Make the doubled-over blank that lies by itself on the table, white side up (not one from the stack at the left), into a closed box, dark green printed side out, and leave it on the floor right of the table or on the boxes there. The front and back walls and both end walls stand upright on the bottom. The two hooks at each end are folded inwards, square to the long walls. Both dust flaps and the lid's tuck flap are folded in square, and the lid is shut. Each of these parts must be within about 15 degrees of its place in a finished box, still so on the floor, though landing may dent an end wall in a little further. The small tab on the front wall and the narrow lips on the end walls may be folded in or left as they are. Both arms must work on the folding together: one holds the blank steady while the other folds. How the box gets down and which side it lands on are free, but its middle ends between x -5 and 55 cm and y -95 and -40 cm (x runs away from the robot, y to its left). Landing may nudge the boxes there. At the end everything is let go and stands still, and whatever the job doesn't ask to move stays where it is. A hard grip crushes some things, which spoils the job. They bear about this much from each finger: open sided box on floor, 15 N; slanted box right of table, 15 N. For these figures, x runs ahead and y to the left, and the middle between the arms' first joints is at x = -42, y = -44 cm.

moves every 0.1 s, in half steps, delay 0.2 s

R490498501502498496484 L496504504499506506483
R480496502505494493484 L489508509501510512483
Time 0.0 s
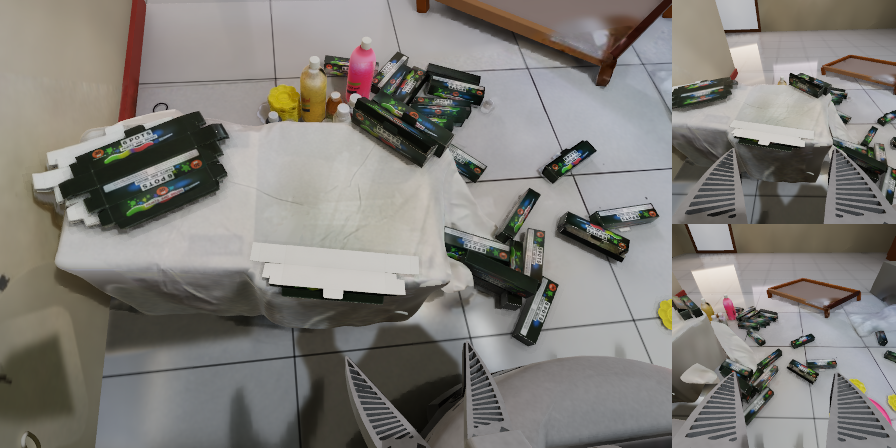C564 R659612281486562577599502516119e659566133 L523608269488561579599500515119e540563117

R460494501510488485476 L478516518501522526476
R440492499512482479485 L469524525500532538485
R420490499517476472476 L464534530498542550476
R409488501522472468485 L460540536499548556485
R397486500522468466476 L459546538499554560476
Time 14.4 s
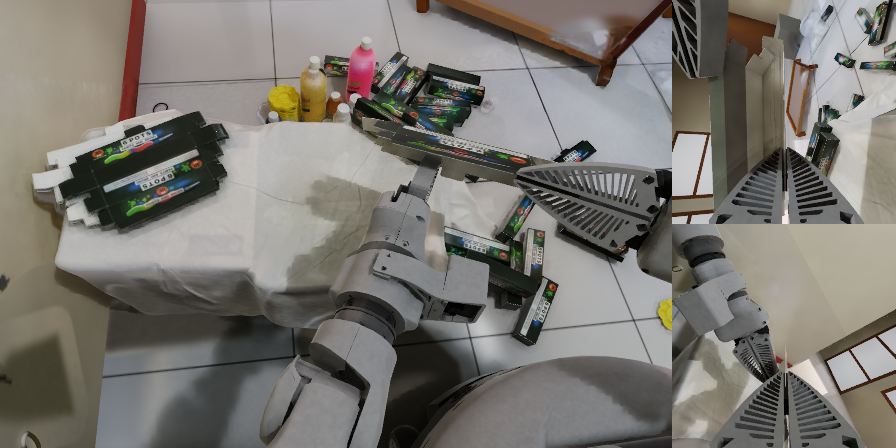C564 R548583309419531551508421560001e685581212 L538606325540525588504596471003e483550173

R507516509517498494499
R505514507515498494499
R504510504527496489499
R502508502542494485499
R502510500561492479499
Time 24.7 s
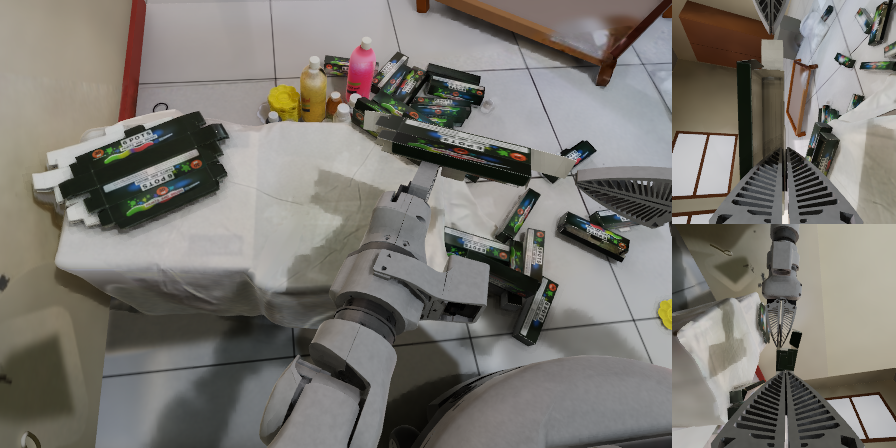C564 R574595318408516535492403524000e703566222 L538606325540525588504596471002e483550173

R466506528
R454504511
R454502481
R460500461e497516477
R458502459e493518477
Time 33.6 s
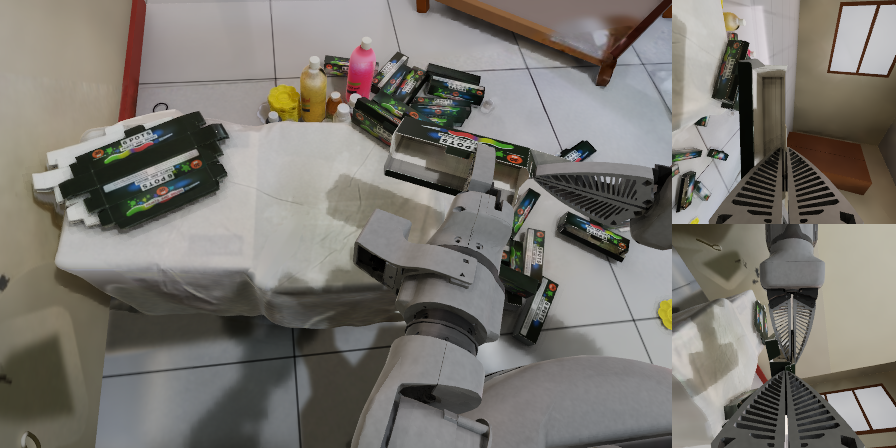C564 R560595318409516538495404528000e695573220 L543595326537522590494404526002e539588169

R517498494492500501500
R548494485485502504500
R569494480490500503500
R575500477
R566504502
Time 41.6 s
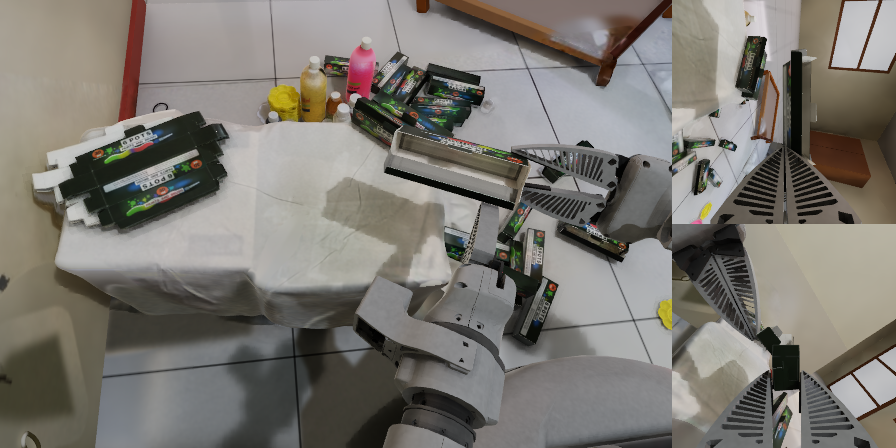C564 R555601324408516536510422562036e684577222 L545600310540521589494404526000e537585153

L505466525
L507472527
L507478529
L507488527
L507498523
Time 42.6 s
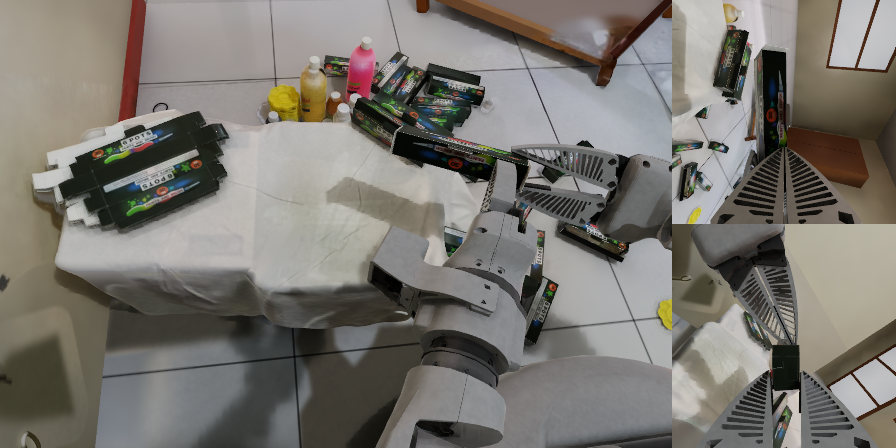C564 R555601324408516536510422562036e684577222 L548593320540521589494403525000e536587161

L500506500
hold
hold
hold
hold
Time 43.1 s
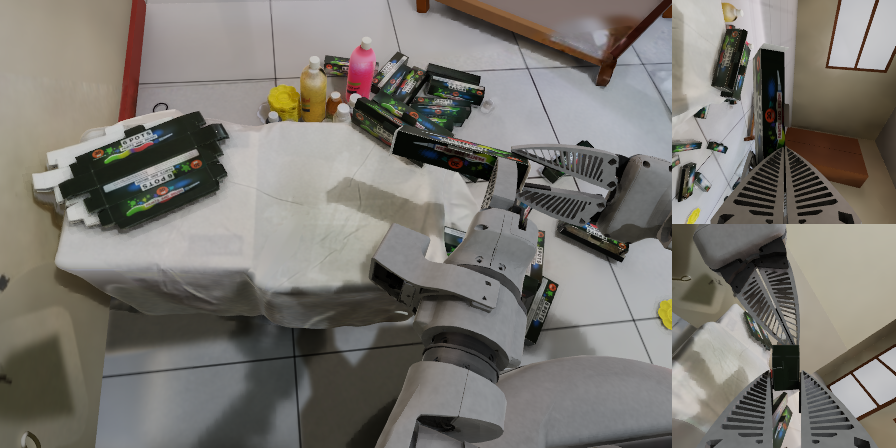C564 R555601324408516536510422562036e684577222 L548593321540521589494403525000e535586161

R500502502 L495498489
R502504504 L490492481
R512504501498504500490 L484488468
R522500499496506502490 L483486460
R552504500491512505490 L483484458
R578510501489516505490 L485484458
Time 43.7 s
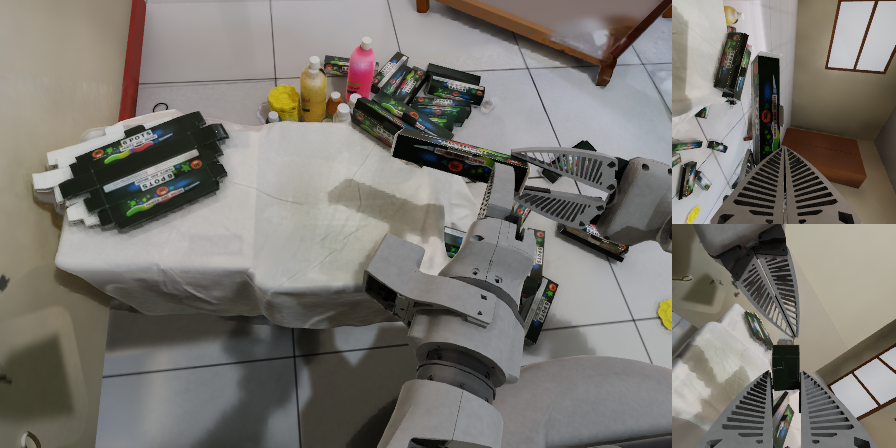C564 R556602323409517537511423562036e686577220 L546591317540520590493403525000e535586158

R607524496483522506490 L488488464500500502540
R625530495481526508490 L489492471500500502540
R642548490477528507490 L496496481500500500527e486490478
R650556487475530509490 L501500492500500500505e484492486
R655566484473530509490e554472416
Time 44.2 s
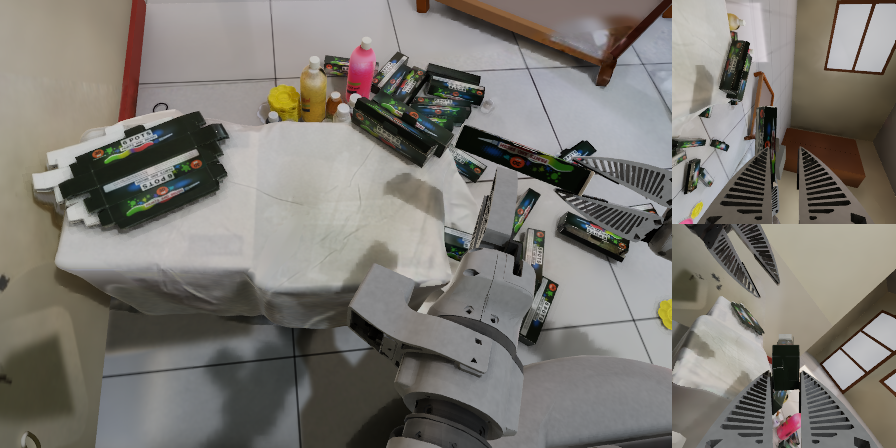C564 R580605323415516550527432568036e698575208 L542587309539520590493403525036e534583151

R652570477473530509490e544472419
R646586471473532509490
R644594473473532509490
R642604476473532511490
R636608478475532511490
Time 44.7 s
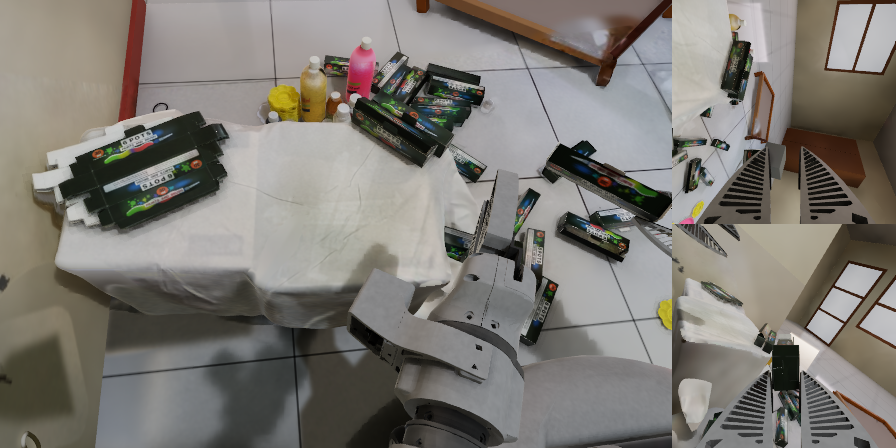C564 R618621320429522567552452570036e710568190 L542588308539521590493403525038e532582149

R623616478475532509490
R613622479475534511490
R597632477475534511490e447542468 Le488496499
R582642473475532511490e432550476 Le488496497
R565646475474534513490
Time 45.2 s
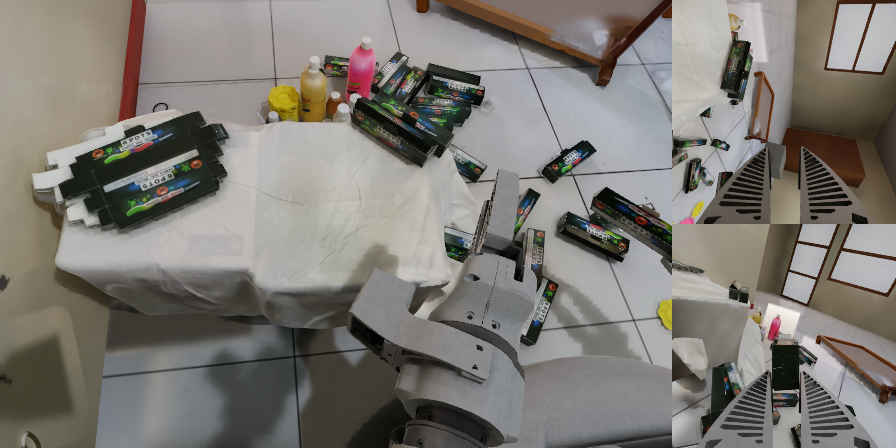C564 R650651314447533578574473561035e707570180 L542587308539520590493403525038e532582149

R551644478477532511490
R532634482479528512490
R524624487480528512490
R511602493483524508490
R503586494487520507490
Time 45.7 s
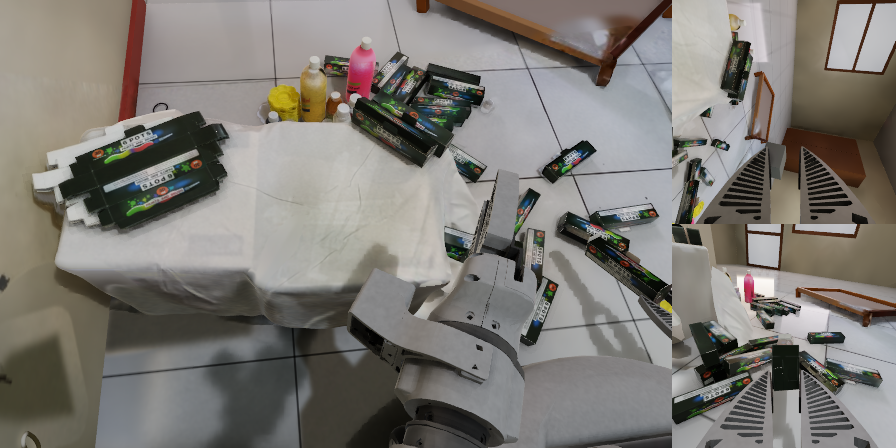C564 R665688306465547581590492543035e688582180 L542588308539521590493403525038e531582149

R500558500491514507490e422520551
R496534504495508505490
R495512507
R495502507
R499496506e502500496
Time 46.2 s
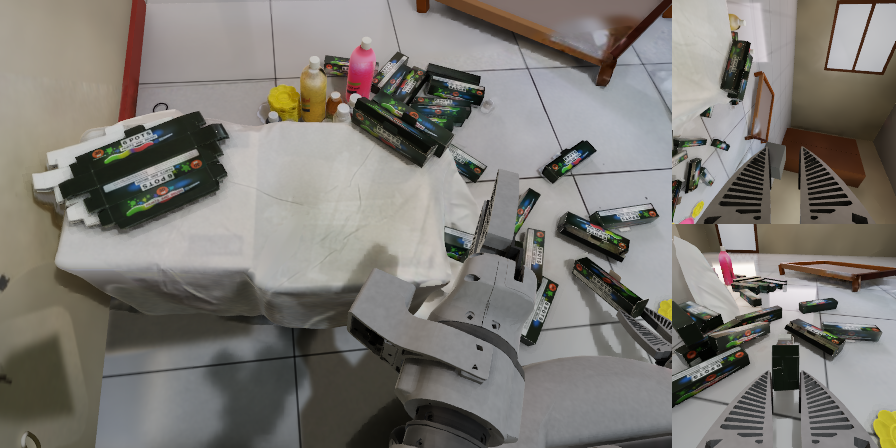C564 R667706303473553580595500532035e671588191 L542588308539520590493403525038e531582149

R500498504e507500493
R507496509
R513494512
R508498503
hold
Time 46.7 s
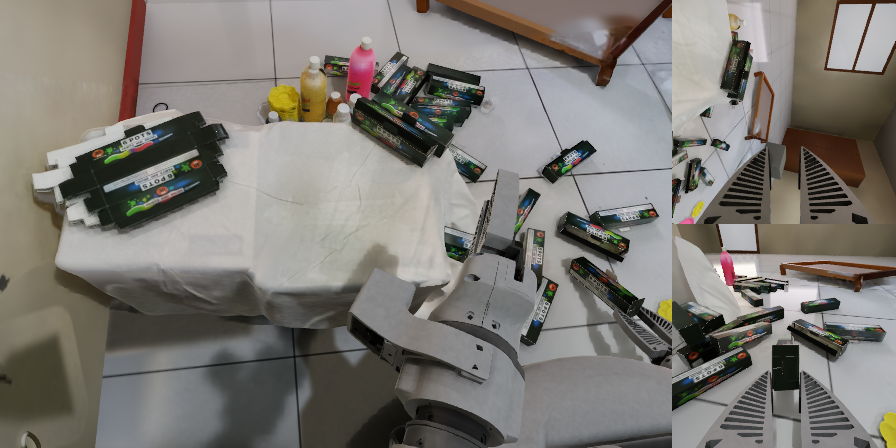C564 R666705304473553581595500532035e669588193 L542588308539520590493403525038e531582149

hold
hold
hold
hold
hold
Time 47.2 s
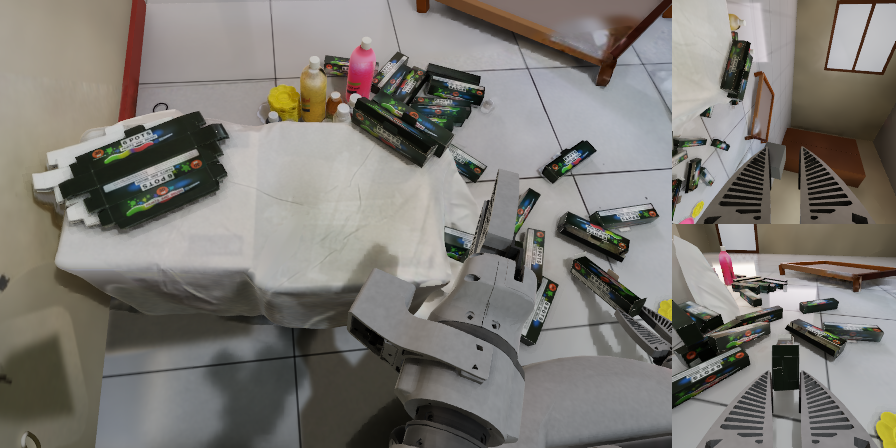C564 R666706303473553580595500532035e670588193 L542588308539520590493403525038e531582149

hold
hold
R500500500500500500530e509498491
R500500500500500500530e511498489
R506494503500500498521
R503498494
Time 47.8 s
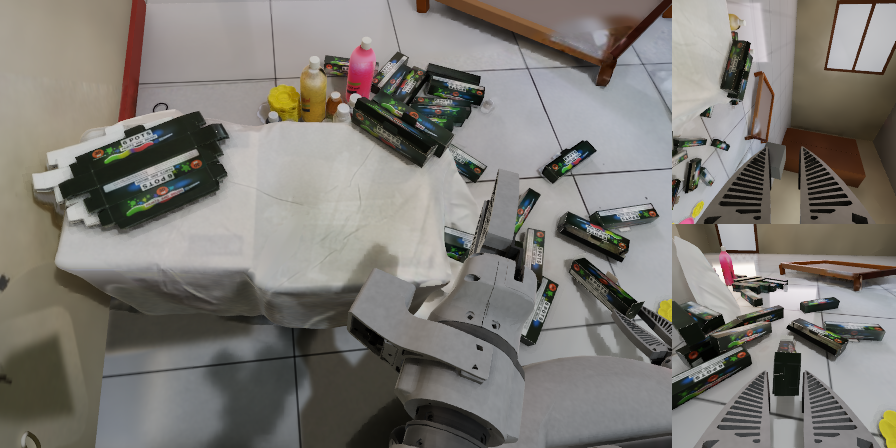C564 R666706303473553580595501532052e671588191 L542588308539520590493403525038e531582149

R501482472e551488440
R504462462e579474411
R501456440
R498460431494496501500
R496482449494498501500
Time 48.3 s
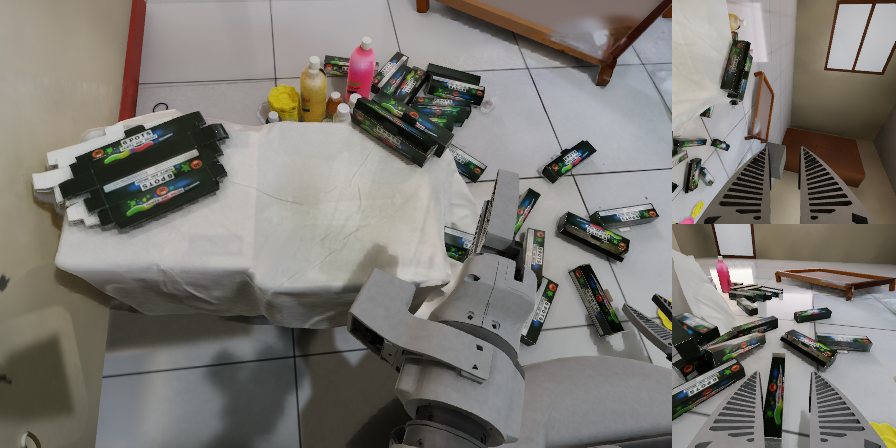C564 R669696304474551582595499531064e682585182 L542588308539520590493403525038e531582149

R492508463494500501500
R491518477496500504500
R488516480
R486514482
R484512484
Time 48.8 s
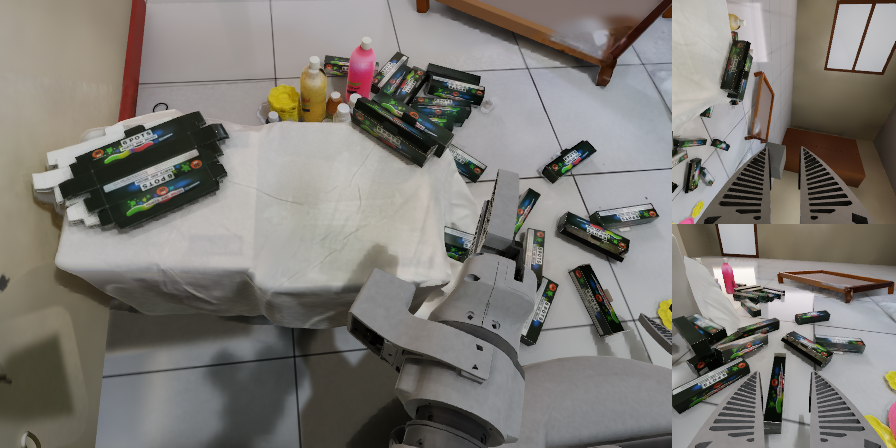C564 R670691299474552582595498532064e691580173 L542588308539520590493403525038e531582149

R491508489
R495504495
R498504496
R500502496
hold
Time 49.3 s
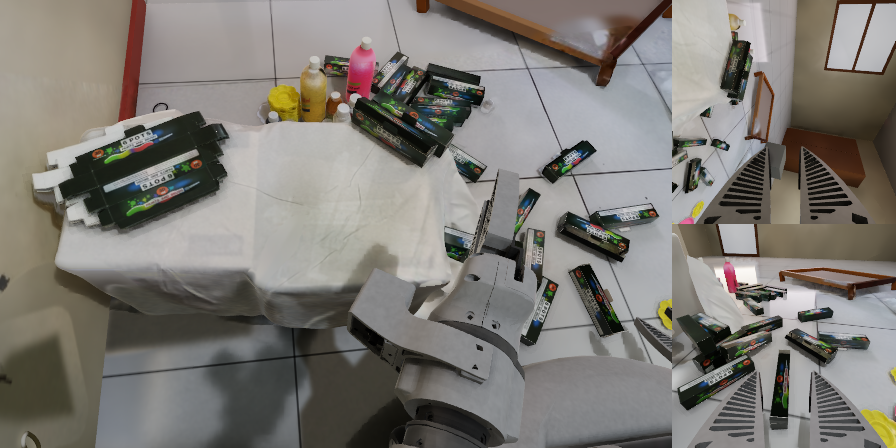C564 R668693297473552581595500532064e691580173 L542588308539520590493403525038e531582149

hold
hold
hold
hold
hold
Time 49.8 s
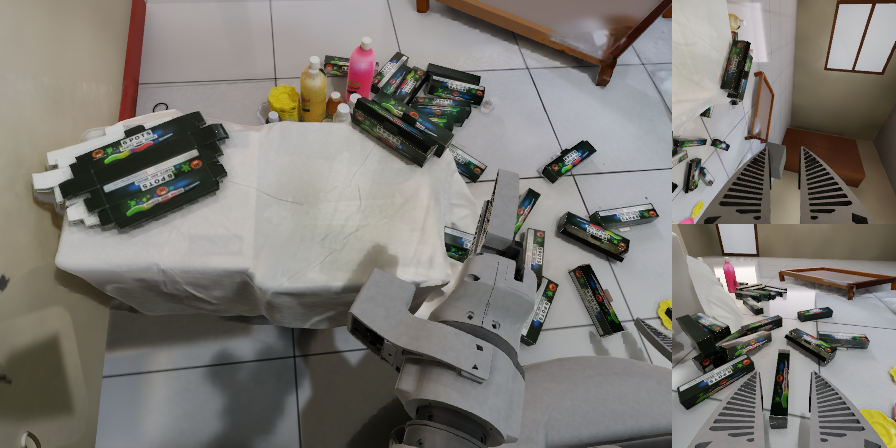C564 R669693297473552581595500532064e691580173 L542588308539520590493403525038e531582149

hold
hold
hold
hold
hold
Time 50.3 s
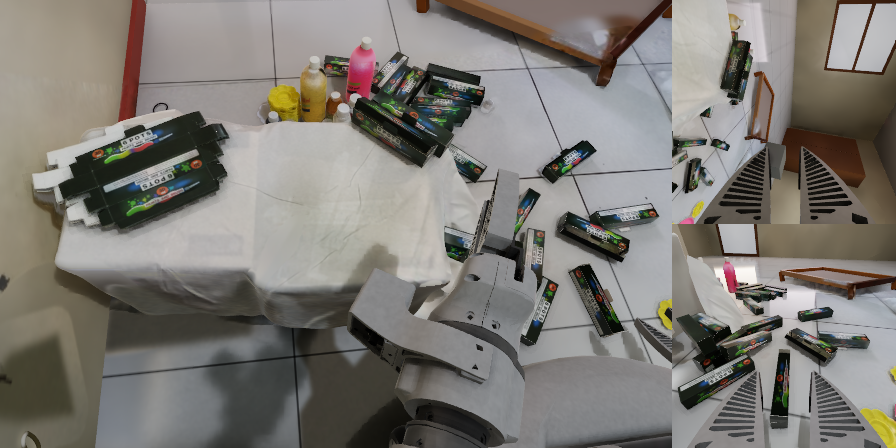C564 R668693297473552581595500532064e691580173 L542588308539520590493403525038e531582149

hold
hold
hold
hold
hold
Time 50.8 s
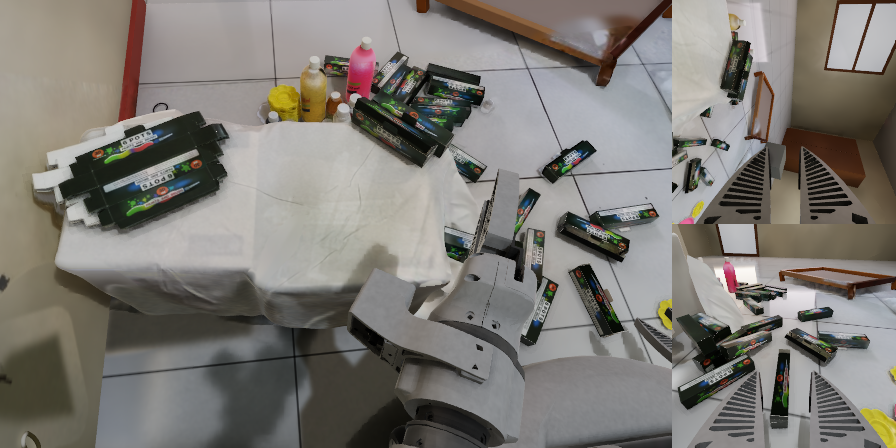C564 R668693297473552581595500532064e691580173 L542588308539520590493403525038e531582149

done
